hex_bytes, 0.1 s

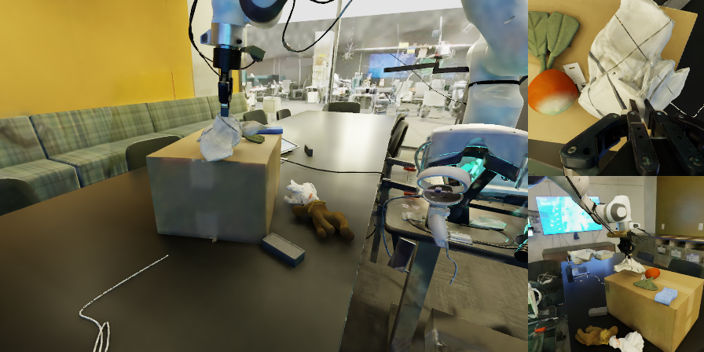R -113 96 748, -9 100 2, 1 2 -100, 10. Camera 483, 0 37 93, 100 0 0

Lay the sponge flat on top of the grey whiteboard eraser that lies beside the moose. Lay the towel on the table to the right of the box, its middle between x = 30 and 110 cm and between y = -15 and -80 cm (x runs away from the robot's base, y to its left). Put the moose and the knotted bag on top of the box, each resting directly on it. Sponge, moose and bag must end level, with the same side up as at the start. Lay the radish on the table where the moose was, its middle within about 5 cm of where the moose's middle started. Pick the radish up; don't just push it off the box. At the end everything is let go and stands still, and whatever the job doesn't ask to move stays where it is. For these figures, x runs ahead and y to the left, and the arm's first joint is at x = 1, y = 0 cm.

8048017FC7FE7F87FBFEE
